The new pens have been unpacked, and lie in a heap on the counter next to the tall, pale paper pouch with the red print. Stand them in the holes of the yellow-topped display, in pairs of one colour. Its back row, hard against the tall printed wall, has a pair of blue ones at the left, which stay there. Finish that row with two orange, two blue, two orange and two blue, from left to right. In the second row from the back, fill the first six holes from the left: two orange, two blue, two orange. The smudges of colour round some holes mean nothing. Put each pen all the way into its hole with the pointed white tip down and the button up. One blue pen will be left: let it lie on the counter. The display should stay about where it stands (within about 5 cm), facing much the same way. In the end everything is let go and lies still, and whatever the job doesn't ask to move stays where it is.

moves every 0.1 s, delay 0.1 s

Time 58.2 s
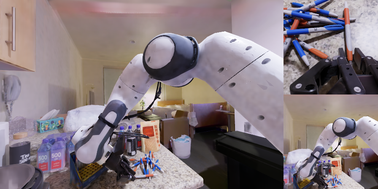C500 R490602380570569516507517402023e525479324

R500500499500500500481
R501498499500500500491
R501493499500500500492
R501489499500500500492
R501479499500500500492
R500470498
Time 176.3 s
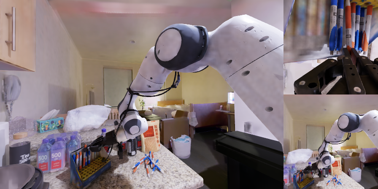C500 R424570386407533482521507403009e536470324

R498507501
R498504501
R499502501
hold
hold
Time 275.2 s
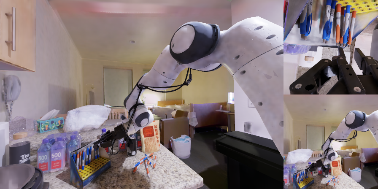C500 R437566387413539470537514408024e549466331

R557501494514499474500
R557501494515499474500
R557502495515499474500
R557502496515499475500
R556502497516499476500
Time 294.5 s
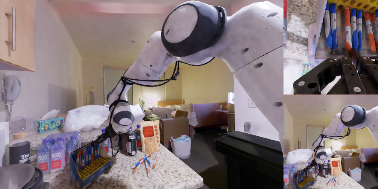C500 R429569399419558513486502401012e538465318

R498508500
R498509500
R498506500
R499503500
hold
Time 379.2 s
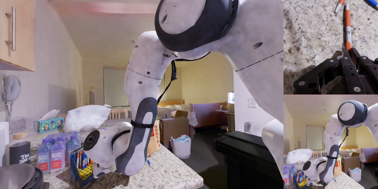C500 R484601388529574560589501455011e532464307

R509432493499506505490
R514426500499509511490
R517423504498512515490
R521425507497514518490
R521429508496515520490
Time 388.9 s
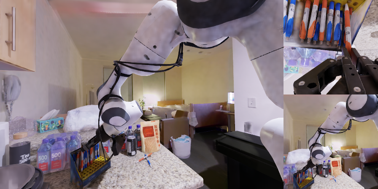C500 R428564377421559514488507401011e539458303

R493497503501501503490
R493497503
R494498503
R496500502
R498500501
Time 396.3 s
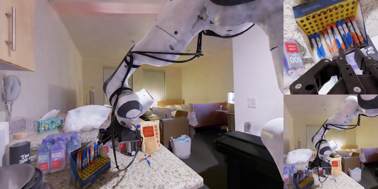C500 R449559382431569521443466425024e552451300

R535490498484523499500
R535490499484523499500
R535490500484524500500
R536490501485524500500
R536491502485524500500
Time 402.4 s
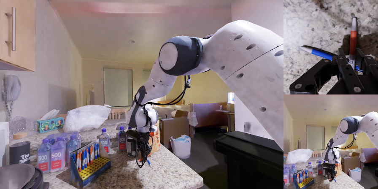C500 R503602419499600496443503582024e541470331

R495502504502500504500
R496501504502500503500
R496501504502500503500
R496501504502500503500
R497501503502499503500
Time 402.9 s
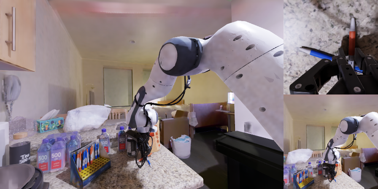C500 R502603420498600496444502583024e541471331

R498501501
hold
R501500498
R502500497
R502499497
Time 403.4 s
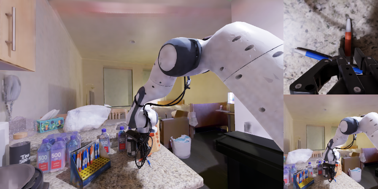C500 R501603421495600498443499582024e541471331

R501499497
R501498498
R501498498
R501498498
R501498498
R501499498499500500476
R501500498499500500476
R500499499499500500480
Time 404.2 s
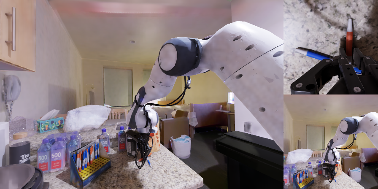C500 R502603421495600498443499582016e541471331

R500499499500500500490
R500494499500500500492
R500490499500500500492
R499480499500500500492
R498471498
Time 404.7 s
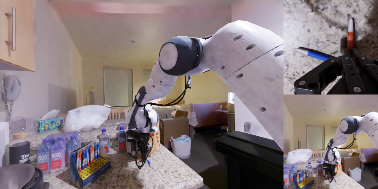C500 R501603420495600498443499582009e542470330

R491467486498500500492
R485467474496500501492
R486475473496501501492
R483483467496501501492
R480491463496502502492
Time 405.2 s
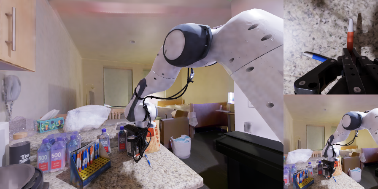C500 R497593416492600497442498581009e544465326

R477495459495502503492
R474498458495502504492
R475499462496502504492
R480499470497503503492
R485506480499503502492
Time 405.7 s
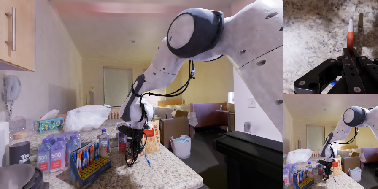C500 R488593401487599491441500581009e545462321

R490511488499503501492
R493512493500503501492
R495513498
R496514502
R496515504
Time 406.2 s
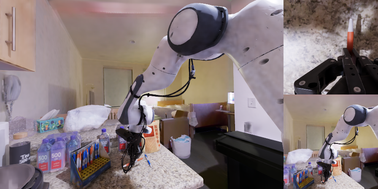C500 R486596396485598490442500582009e545461320

R496514505
R496514506
R495513506
R495512506
R495511506
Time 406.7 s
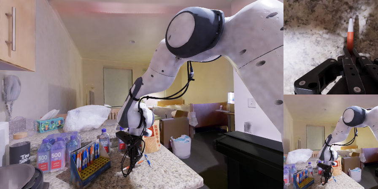C500 R486599395485598490443500582009e543462321

R495510506
R496508506
R496506507
R496505507
R495504507
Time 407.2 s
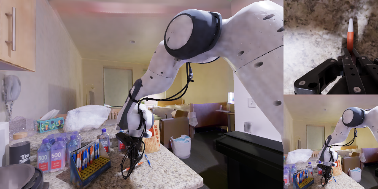C500 R486601395486598490443500582009e542463321

R495504507
R496504506
R496503506
R497502505
R498501504
hold
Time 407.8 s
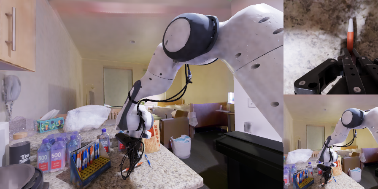C500 R485602397485598491443499582009e542464322

hold
R500499498
R500499498
R501499498
R501499498
R501499498
R501499498
R501499498
R501499498
R501499498499500500514
R501499498499500500508
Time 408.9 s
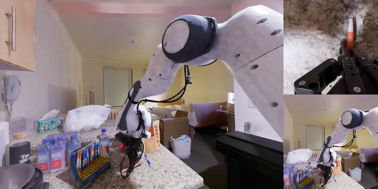C500 R484602397485598491443499582009e541465323

R501499498499500499507
R501499499
hold
hold
R500498501
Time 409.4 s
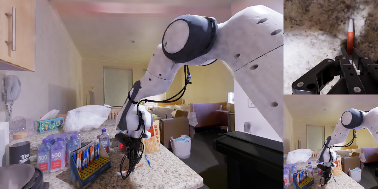C500 R484602397485598490443500582016e541465323

R501498501
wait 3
R501494500500500501500
R501490500499500503500
R503480501495500507500
R505473502492500511500
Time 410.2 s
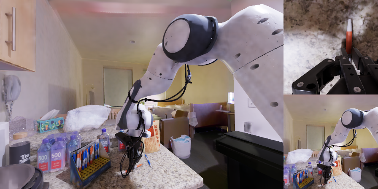C500 R484601397485598490443500582016e542465323

R512474508488500517507
R517478512487499521507
R514487511490499517505
R513493512492499515500
R507497509493499514500
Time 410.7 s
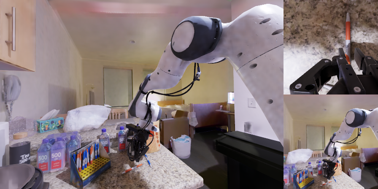C500 R492592400468592476444502583024e550462326

R503499508493500513500
R503502510494500511500
R502504510495500509500
R500507510495500510500
R499508509495500511500
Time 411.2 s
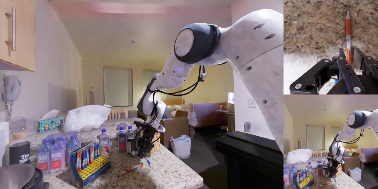C500 R496589402457585468443502582024e555463331

R500509510495501512500
R501510511494501512500
R500510510495501511500
R498509509497501508500
R495509507499501506500
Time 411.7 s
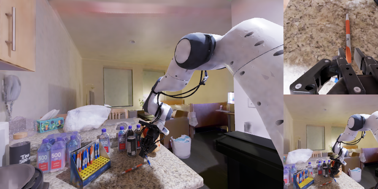C500 R499589404448577462443502582024e557466335

R493508505500500504500
R492507504
R493507504
R496507505
R499506504
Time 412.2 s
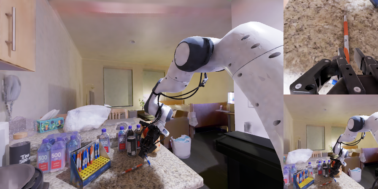C500 R497590405445574462443500582024e557467337

R500504503
R500501502
hold
hold
hold
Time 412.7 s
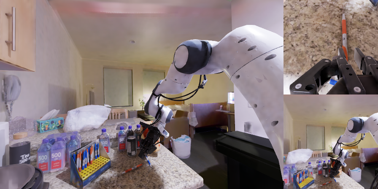C500 R497592406444574462443500582024e557469339

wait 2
R500508499500501499500
R499516499
R499517499501502498500
R498521499
R498520498
R499517498
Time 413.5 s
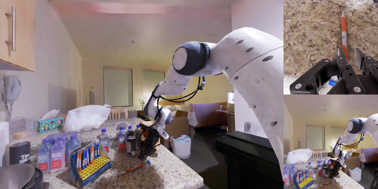C500 R497595406445574462444500583024e556470340

R499515498
R499514498
R499511498
R499511498
R499511499
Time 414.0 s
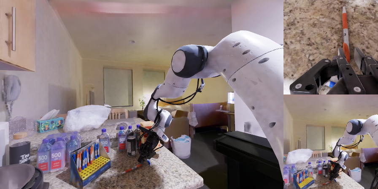C500 R496599405445574463444500583024e555472341

R499511499
R499510499
R499509499
R499509499
R499507500
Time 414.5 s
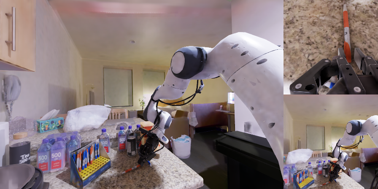C500 R496601405445574463444500583024e555473342

R500506500
R500505500
R500505500
R500505500
R500504500
R500503499
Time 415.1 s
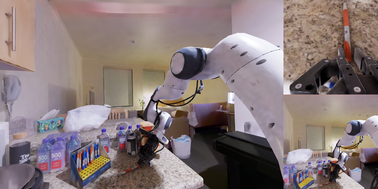C500 R496602405445575463444500583024e555473342

R500502499
R500502499
R500502499
R501502499
R501502499
R501502499
R501502499
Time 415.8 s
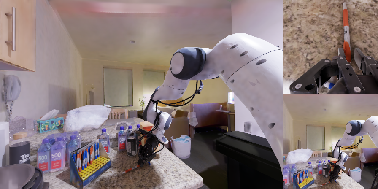C500 R496602405445575463444500583024e554473342

R501502499
R501502499
R501503499500500500477
R501503499500500500477
R501502499500500500480
R501500499500500500488
R501496499500500500488
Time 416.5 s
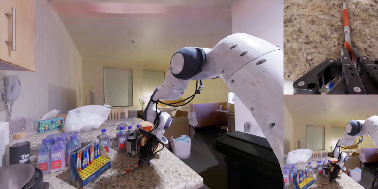C500 R496602405445575463444499583012e554473342

R501492499500500500488
R502483500
R502474500
R506460504501499500490
R510447507502497501490
R519438513505494501490
R526434518507491502490
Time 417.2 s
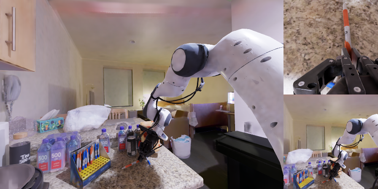C500 R496596408444576466443496582012e556470340

R533433525510488503490
R538435530512486503490
R542438533513485503490
R543441534514484503490
R543442535514483503490
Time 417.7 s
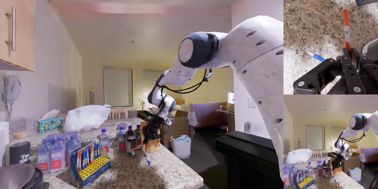C500 R504577419445579471435482574012e560464335

R542443535514483503490
R532458523509487501490
R522473511504491500490
R513486500500494499490
R509492496498496498490
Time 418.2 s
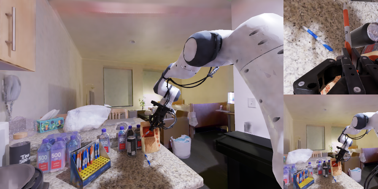C500 R515560432445581478426466558012e565463335

R509494495498497498490
R508494496498497498490
R507493498498498499490
R505494499
R503496500
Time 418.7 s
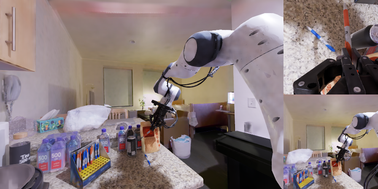C500 R516559431447581475424468556012e566463335

hold
hold
hold
hold
hold
